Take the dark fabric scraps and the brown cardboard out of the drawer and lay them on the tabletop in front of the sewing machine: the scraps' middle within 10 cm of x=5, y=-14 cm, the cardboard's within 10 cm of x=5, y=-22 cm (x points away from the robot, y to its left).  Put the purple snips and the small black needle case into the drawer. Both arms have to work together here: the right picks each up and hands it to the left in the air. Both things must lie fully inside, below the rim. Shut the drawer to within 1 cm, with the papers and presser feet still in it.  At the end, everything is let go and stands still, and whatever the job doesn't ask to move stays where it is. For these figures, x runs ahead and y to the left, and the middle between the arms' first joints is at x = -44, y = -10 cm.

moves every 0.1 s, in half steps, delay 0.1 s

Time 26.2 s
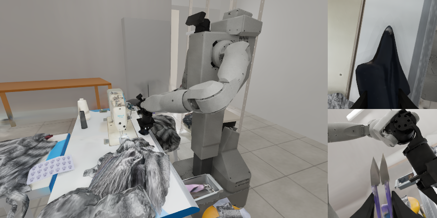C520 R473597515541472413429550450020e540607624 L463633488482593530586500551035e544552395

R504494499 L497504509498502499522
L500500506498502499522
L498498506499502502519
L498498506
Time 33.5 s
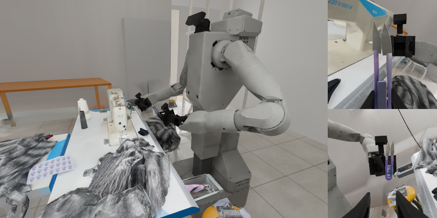C520 R470601529548482414427546450031e533598637 L487606499429504570563459566019e600568389

R490504526510494514500e465462538 L531522450490492486490
R488504528510494514500e464456542 L527520448490492486490
R488508534512492519500 L532520441489490483490
R486508540513492522500 L538518437490490481490
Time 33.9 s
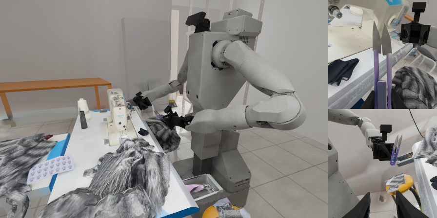C520 R469604535555494416425542448031e527592643 L493610489426517565554458573019e608560385

R490502526508496513500 L528518451492492487490
R490504526510494514500e471456532 L527520448490492486490
R491508531513492517500e465448538 L534522442489490483490
R485506541515492523500 L540520438488490481490
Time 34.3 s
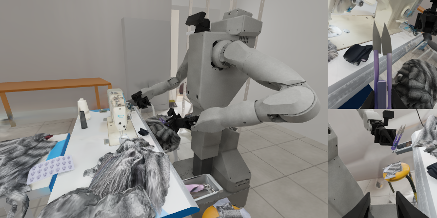C520 R469606541559506419424538447031e523586648 L498613479424528559545457578019e614551382

R481496529508496518500 L528516451490492486490
R489498526509494516500 L527518448490492486490
R492506529511492517500e473454527 L533520444489490483490
R493510536514490520500e471444532 L540522438488488481490
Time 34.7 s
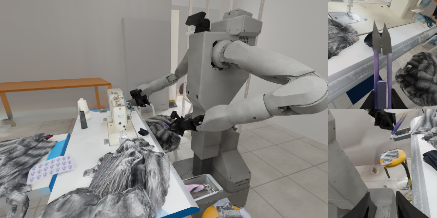C520 R466607547560520423422532447031e519578654 L503617468425540552536459584019e619543380

R487500531511494517500 L528516451492492487490
R480494527508496518500 L529518449491492488490
R487504529510492519500 L534520442489490483490
R492510535514490520500e481452523 L539524433488488481490
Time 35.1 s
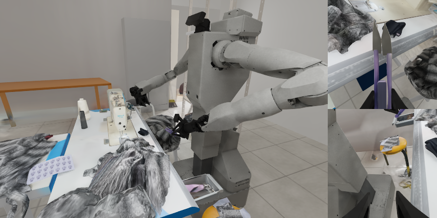C520 R464609553561533428421528446031e515570658 L508620458426550544527462588019e624535379

R496504524508494513500e482456521 L530514453490492486490
R485498529509494516505 L528516451490492486490
R481500534511492521505 L534518446491492484490
R487504536513490522500 L538520435488490481490
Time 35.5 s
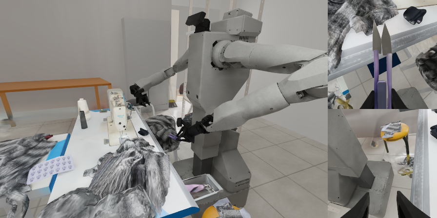C520 R464611559561545435421524443034e513563662 L514623448429561536517465592019e627528379

R494500523508494513500 L529516449490492486490
R491502524508496513500e492462516 L529516449490492488490
R491508531510492519500e491456518 L531518443488490485490
R488506540515490523500 L539522433488488481490
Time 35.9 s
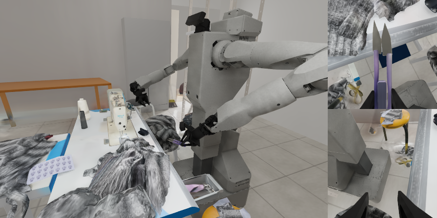C520 R463613565559555441422519441035e512558664 L519626438434570528509471595019e630522379

R484496526509494516500 L528516451492492487490
R487498523508494513500 L529516444490492486490
R489506530511492517500 L534518442489490483490
R490506535513492522500 L539520433488488481490
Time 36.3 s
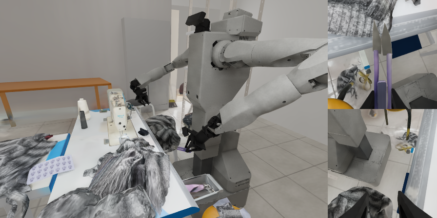C520 R461615571555567449423515438035e511551667 L525630428441578520500476597019e632518379

R491502524508494513500 L527514448490492488490
R493502525508494513500 L527514448490492488490
R488508528510492519500e498470510 L534518442489490483490e498476499
R489510530514490520500 L539522433488488481490e496476499
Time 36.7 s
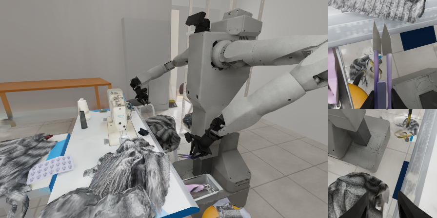C520 R459616576548576456425511435035e512547669 L530633419448584511493483598019e633515380

R489500524510494514500 L538522441489490483490
R482496519507494515500 L551532440489488479490
R482504525512492519500 L550532439487488476490
R481508529513490522500 L538524437486488480490
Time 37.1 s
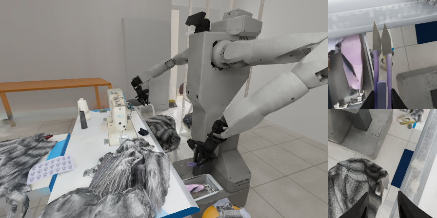C520 R457618582542584466427508432035e512542671 L536636407457590500484492598019e633513379

R478508532513490522500 L529536443492492487490
R471514540515490523500 L523550449496494492490
R471516539514490520500 L521554452496496492490
R463518538512490519500 L511552476
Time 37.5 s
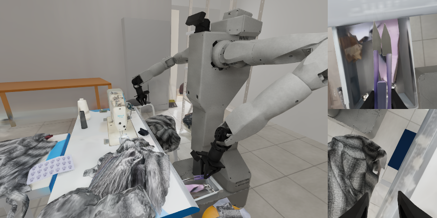C520 R452621590529593478431505428035e512539672 L541643393465593491477501597019e633514379

R450522539512492519500 L505550493
R443524541514492520500 L501550496
R437524539513492522500 L501544498
R442524524510490519500 L503536499
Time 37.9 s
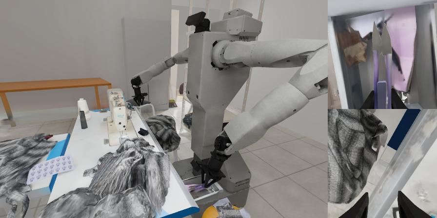C520 R442625599516598490435503424035e512540672 L542652391467594491477501597019e631520379

R451522518509492516500 L501526503
R459518515506494513500 L499522502
R466514511505496510500 L502518501
R471510511505496508500 L502516501
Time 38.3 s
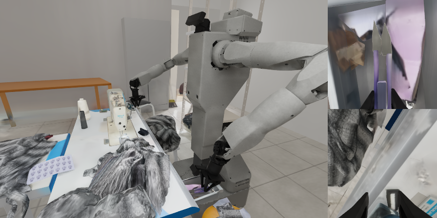C520 R433630604506600497439502420035e511543670 L541656391467594491477501597019e630524379

R476508506504496508500 L504514501
R482506502502498505500 L504512501
R489504502 L504510501
R494502500 L502506507
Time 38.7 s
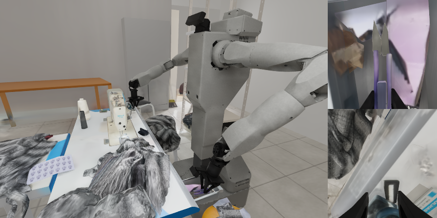C520 R429631606502600500441501419035e510545669 L541658391467594491477501597019e629526379

R496500499 L500504513
L498504518
L498504518
L498504516
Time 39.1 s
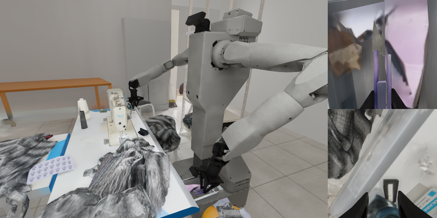C520 R429632606502600500441501420035e510546669 L540659391467594491477501597019e629527379

L500502511500500500514
L502500505500500500508
L502502505500500500506
L503502503
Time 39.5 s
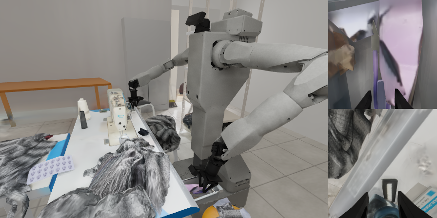C520 R428632606502600500441501419035e510546669 L540659393467594491477501597027e629527379

L503502503
L503502503
L503502503
hold
hold
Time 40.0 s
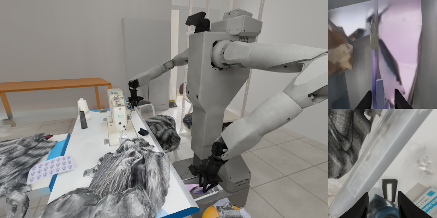C520 R428632605502600500441501419035e510546669 L540659393467594491477501597027e629527379

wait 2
L501486498
L502474494
L490472480491492501500
L484474462480484501500
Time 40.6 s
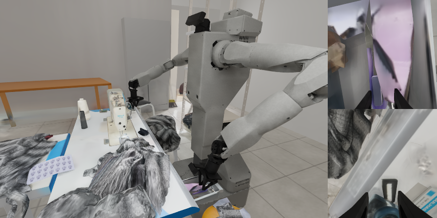C520 R428632605502600500441501419035e510546669 L541657395467594491477501597027e629527379

L486484474487488502500
L477490481490490503509
L478494479487488502509
L479496482487488502506
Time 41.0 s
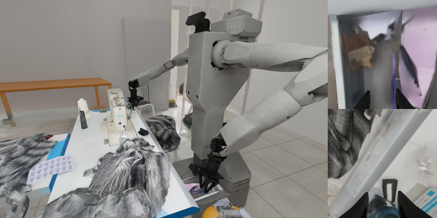C520 R428632605502600500441501419035e510546669 L540655388470593477468513594032e629527379

L478498490492492504500
L481498487490492503500
L483496483490492503500
L482496485492492504500
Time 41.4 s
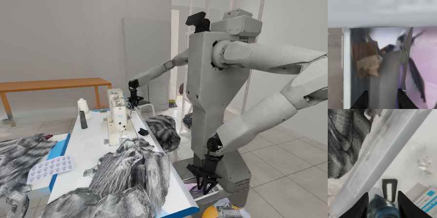C520 R428632605502600500441501419035e510546669 L538655386470590469462519591035e627530379

L483496483491492501500
L488496487493494502500
L489498496
L493498495
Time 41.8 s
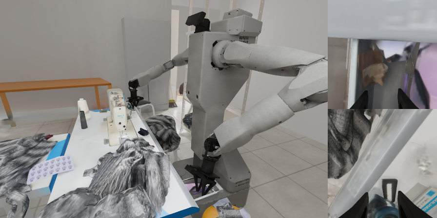C520 R428632605502600500441501419035e510546669 L536655384471588463458523588035e626533379

L495498496
L495498496
L496496494
L496496494
L497498497
hold
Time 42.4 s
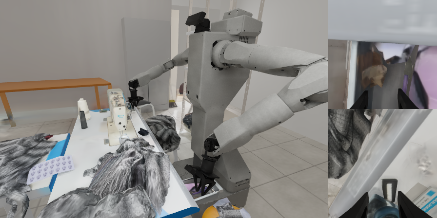C520 R428632605502600500441501419035e510546669 L535655384471588463458523588035e626533379

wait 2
R496506499499498502500 L498502493
R493512495 L498504487
R492516493 L498506482
R493516491500498500500 L497508484
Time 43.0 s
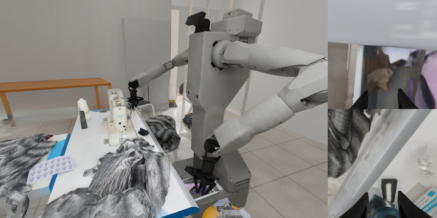C520 R427633605501600500441501419035e510547668 L535655382471588462457523587035e626533379

R492514493 L500512489
R491514495 L501516492
R494514498 L505518493
R499514497 L506518494
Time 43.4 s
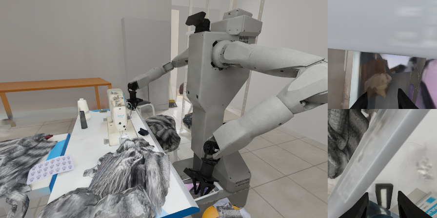C520 R426636604501600500442501418035e509550667 L534657382470588464457521588035e625534379

R499512497 L506512494
R498512499 L505512493
R501514498 L505514493
R501512498 L505514493
